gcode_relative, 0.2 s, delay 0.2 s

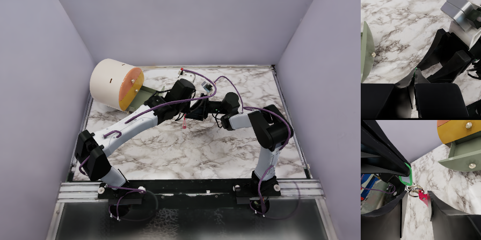R 305 2 187, 3 100 8, 83 2 -55, 39. L 318 12 248, 74 -32 -59, -33 -94 9, 2. Camera -173 44 954, 50 -1 -87, -2 -100 0

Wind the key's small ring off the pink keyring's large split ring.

T1 G91 G1 X0.2 Y0.3 Z0.1 A0.0 B0.0 C0.0 S39.7
T2 G91 G1 X0.0 Y0.0 Z0.0 A0.0 B0.0 C0.0 S0.0
